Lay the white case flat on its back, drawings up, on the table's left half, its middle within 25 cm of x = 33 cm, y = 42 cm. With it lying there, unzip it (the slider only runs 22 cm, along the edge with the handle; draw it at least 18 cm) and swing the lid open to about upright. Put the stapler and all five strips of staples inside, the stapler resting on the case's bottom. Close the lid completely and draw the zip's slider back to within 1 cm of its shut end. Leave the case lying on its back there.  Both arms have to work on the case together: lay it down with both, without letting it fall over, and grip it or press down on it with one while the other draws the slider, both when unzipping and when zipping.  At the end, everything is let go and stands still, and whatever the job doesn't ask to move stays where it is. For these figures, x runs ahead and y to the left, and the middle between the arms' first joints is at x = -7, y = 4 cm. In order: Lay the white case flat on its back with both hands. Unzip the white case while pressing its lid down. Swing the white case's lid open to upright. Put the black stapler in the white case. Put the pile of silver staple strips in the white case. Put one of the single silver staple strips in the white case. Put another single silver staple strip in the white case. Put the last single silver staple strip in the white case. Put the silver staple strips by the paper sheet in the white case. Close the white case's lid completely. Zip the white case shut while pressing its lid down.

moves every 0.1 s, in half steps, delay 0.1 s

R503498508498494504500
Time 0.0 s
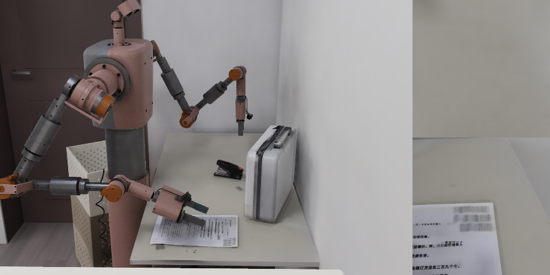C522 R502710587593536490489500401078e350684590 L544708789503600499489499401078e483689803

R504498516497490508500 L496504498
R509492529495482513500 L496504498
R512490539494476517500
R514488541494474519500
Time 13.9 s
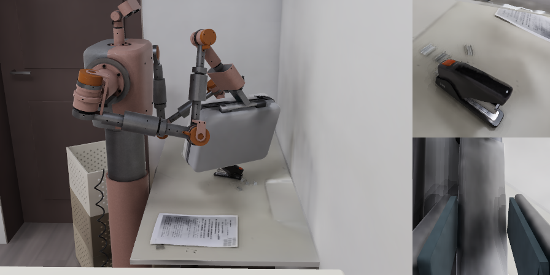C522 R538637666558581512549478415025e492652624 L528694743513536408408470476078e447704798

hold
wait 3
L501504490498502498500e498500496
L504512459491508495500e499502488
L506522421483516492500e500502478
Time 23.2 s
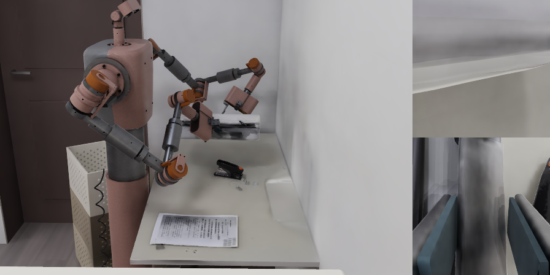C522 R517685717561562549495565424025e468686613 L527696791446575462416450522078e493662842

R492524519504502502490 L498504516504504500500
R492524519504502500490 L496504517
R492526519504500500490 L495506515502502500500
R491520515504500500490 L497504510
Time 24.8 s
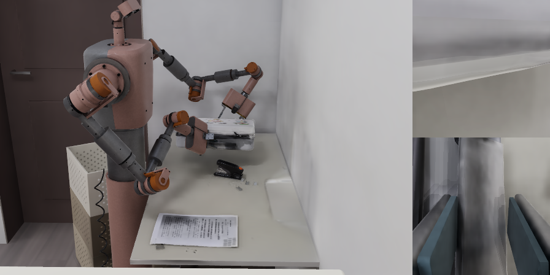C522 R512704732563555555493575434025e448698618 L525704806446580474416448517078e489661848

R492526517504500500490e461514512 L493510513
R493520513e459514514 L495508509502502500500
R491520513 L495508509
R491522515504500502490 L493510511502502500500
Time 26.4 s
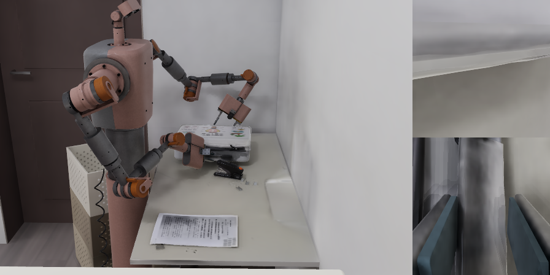C522 R508723743564548559494581441025e429703624 L521714817446582483416447513078e483662852

R496528500e474504505 L499514494504500500500
R496528498 L499504492508502499500
R496524498 L499500492508502499500
R496520498 L499500492
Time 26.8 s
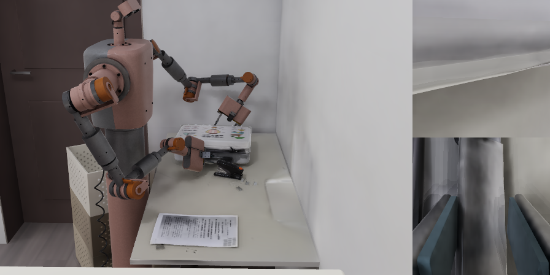C522 R509725743565546561494582444025e426704624 L521716817446583487416447511078e484663852

R496514498 L499500494
R496508498 L500500496
R496506500498498500514
R496504500498498500508e490500505
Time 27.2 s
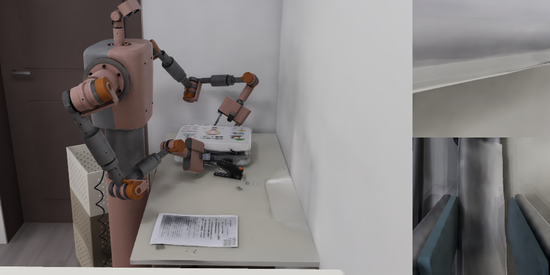C522 R509728743564547560493582443028e425704624 L521716816446583488416447509078e484663851

R496504500e488500505
R496500502
hold
hold
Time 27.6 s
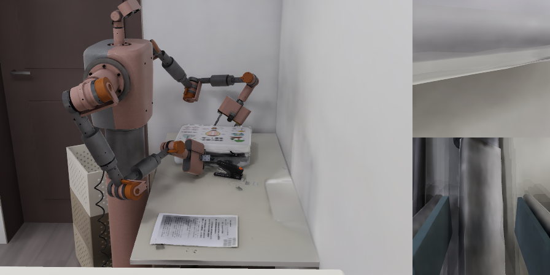C522 R508729742564548560493582443033e424704624 L521716816446583487416447509078e484663851

hold
R498496496 L500490500
R497494488 L500482500
R498484480 L500468502
R499478472 L501458506
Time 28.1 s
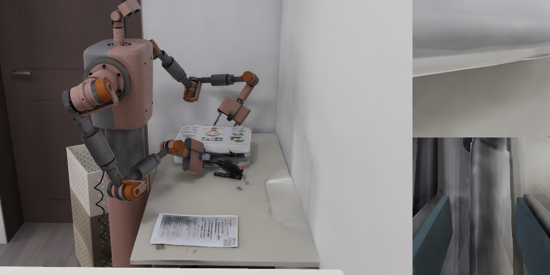C522 R508726742564547561494582443032e424704623 L520714815446583487416447510078e484662852

R500462476 L501454508
R500450484 L501454508
R501442492500502500492e497498510 L503456508
R501442492500502498492e499496514 L503456508
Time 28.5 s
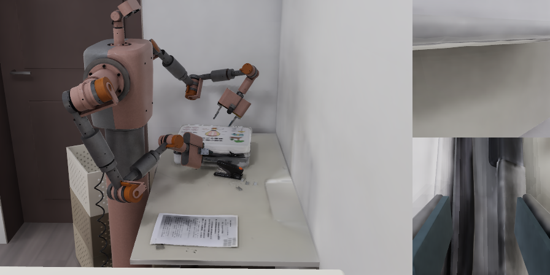C522 R507718738564547561494582443030e424704621 L520705816446583487416447512078e486659853

R501456494 L501464506
R502474496 L500474504
R502490496 L500486504
L500496502
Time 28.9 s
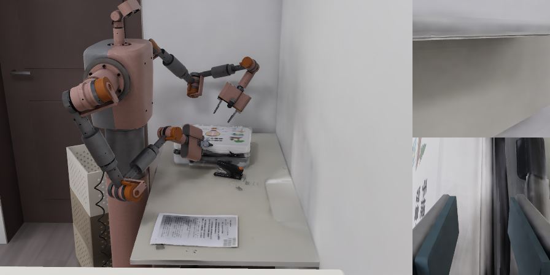C522 R507709737564546561494582443026e425704622 L520698817446583487416447512078e487657853

R502504498
R502504498
R502504498
hold
L505502493506500495500e502500498
L517510472515502484500e509502489
L528516443519504472500e516506480
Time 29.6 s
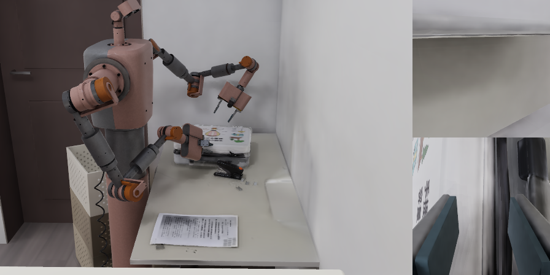C522 R507709737564546561494582443026e425704622 L521698816449585490414449509078e487657853

L538514416520506460500e521508472
L539504393515508450500e525510467
L534492380507508449500e527508465
L522484379499508454500e525508465
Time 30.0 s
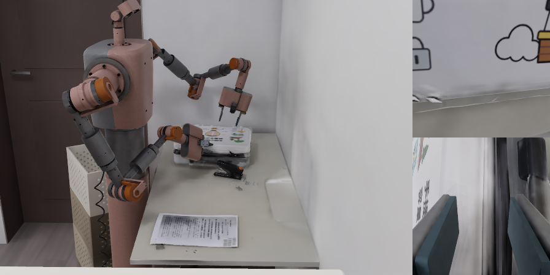C522 R507709737564546561494582443026e425704622 L529700798477597502403477505078e491658848

L512480398494508462500e519506472
L503484433494506477500e510504483
L499492474497504490500e503502494
L499498494
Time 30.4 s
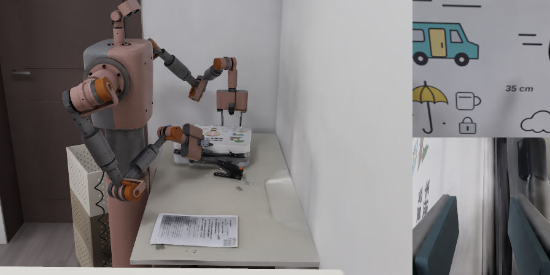C522 R507709737564546561494582443026e425704622 L532696780500600500400500509078e495659843

hold
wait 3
L500520500e492508503
L500554500e479522506
L498562502e475526507
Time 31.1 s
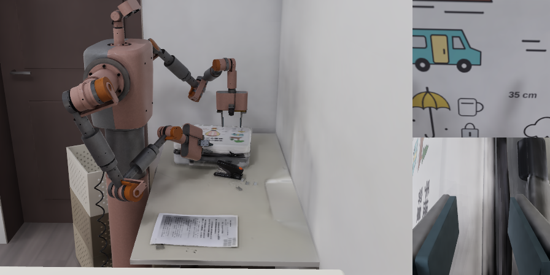C522 R507709737564546561494582443026e425704622 L532697779501600500400501510078e495660842

L496534502e486514503
L498510502
hold
hold
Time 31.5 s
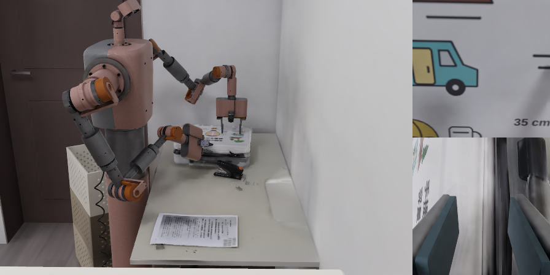C522 R507709737564546561494582443026e425704622 L532706779501600500400501510078e492663843

hold
L500502500
L500504500
L500504500
L500506500
L500506500
L500506500
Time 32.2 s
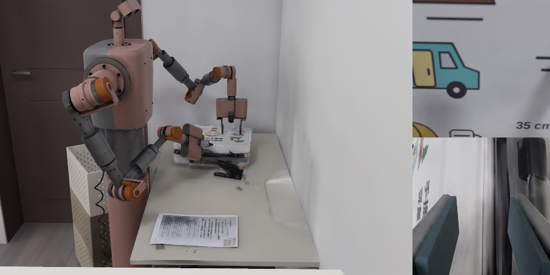C522 R507709737564546561494582443026e425704622 L532706779501600499400501510078e491663843

L500506500
L500506500
L500504500
L500504500e501492508
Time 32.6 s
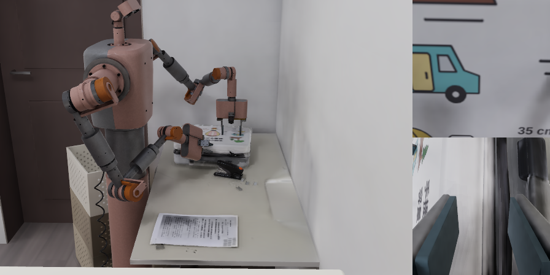C522 R507709737564546561494582443026e425704622 L532707779501600499400501510078e491664843

L500506500e501490508
L500500500
L500500500
hold
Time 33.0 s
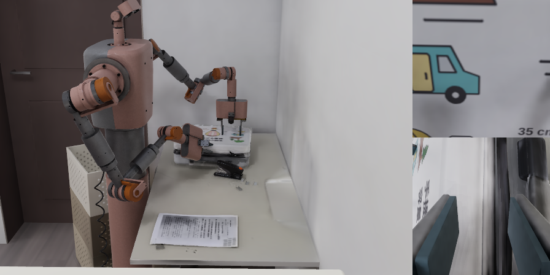C522 R507709737564546561494582443026e425704622 L532707779501600499400501510078e491662844

L500500500
L500498500
hold
L498502500
L498504500
L500504500
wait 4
R502500500501500506500e512498499
R510500501508504515500e534494499
R524496504515510527500e558488496
R532496503518514534500e580480496
